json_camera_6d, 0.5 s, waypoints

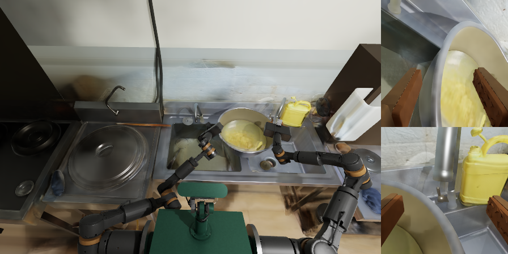R 548 -29 1206, 35 -52 78, 93 26 -24, 55. L 153 6 1205, 33 -27 90, 74 -53 -43, 36. Camera 1381, -1 -64 -77
{"right": {"position": [0.548, -0.029, 1.206], "rotation": [0.080, -0.811, -0.580, 0.933, 0.265, -0.242], "gripper": 0.055}, "left": {"position": [0.153, 0.006, 1.205], "rotation": [-0.591, -0.806, -0.026, 0.736, -0.526, -0.426], "gripper": 0.036}}

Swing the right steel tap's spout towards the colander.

{"right": {"position": [0.546, -0.034, 1.204], "rotation": [0.070, -0.791, -0.608, 0.936, 0.262, -0.234], "gripper": 0.054}, "left": {"position": [0.152, 0.006, 1.203], "rotation": [-0.592, -0.806, -0.022, 0.738, -0.531, -0.418], "gripper": 0.036}}
